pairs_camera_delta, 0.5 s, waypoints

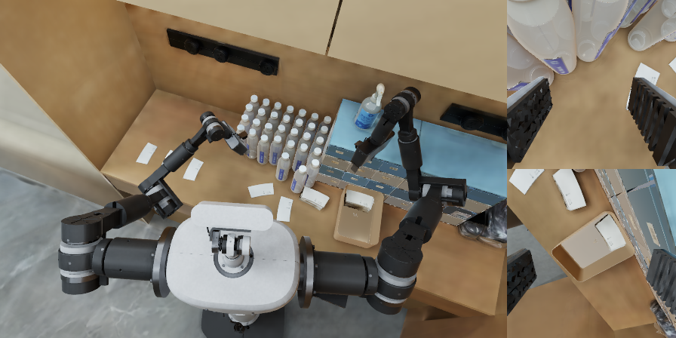R 396 -23 1135, -2 51 86, 78 -53 33, 80. L -43 -95 1372, 43 31 85, 49 70 -51, 55. Camera 1346, 1 -47 -88

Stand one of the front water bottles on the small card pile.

R: position x=+2 y=+2 z=+0 | L: position x=+146 y=+2 z=-124 rotation rx=+11.3 ry=+23.3 rz=+14.7 grip=-1
